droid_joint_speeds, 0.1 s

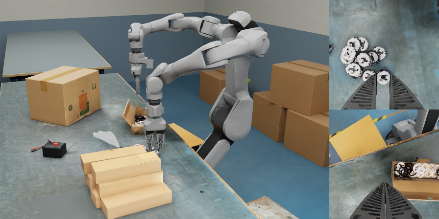R joints 24 -85 -115 -101 -10 55 78, 409 -404 150, 0 0 -100, 31 95 0, 0. L joints -10 35 117 -102 -30 49 -51, 480 123 23, 0 0 -100, -98 19 0, 35. Camera 993 1689 832, -32 -88 -34, -94 34 0

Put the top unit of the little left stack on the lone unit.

[0.00, 0.00, 0.00, 0.00, 0.00, 0.00, 0.00, 1.00, -0.01, -0.03, 0.00, 0.01, 0.00, 0.03, -0.01, 0.63]
